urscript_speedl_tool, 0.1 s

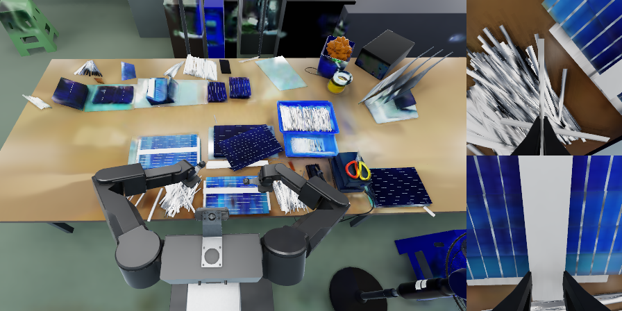R 165 1159 527, -1 100 0, -2 0 100, 28. L -196 1137 538, 1 100 0, 75 -1 -66, 2. Camera 1197, 1 85 53, 100 -1 0

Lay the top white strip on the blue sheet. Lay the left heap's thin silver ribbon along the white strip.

speedl(in_tool([-0.002, -0.014, 0.034, -0.07, 0.00, -0.03]), a=5) # right
rq_move(196) # right
speedl(in_tool([-0.009, -0.010, -0.012, 0.04, -0.04, 0.21]), a=5) # left
rq_move(255) # left
